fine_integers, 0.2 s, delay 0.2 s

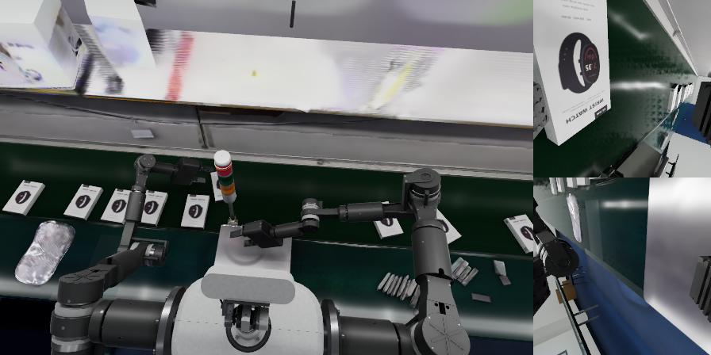R 343 78 205, 0 84 -54, -1 -54 -84, 80. L 669 274 117, 27 -80 -54, 16 -51 84, 79. Camera -94 -28 1303, 55 2 -84, 7 -100 2
34262,7798,20537,-21467,132,81,7963,66927,27383,11669,21189,3326,1930,7914

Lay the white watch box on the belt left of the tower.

done
